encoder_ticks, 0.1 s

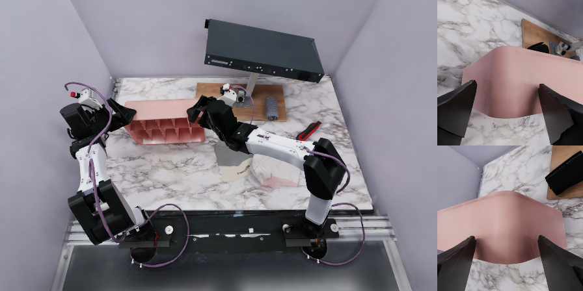R joints 52 105 80 6 26 50, 377 98 224, 87 39 -31, 12 -77 -63, 81. L joints 28 74 52 0 42 -19, 372 373 229, 92 -25 -30, -6 -84 54, 80. Camera -167 40 936, 49 -1 -87, -2 -100 0
2640,3238,2954,2111,2344,2615,81,2365,2890,2636,2048,2524,1831,80

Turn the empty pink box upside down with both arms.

2643,3230,2954,2145,2347,2613,80,2361,2900,2627,2001,2528,1844,79
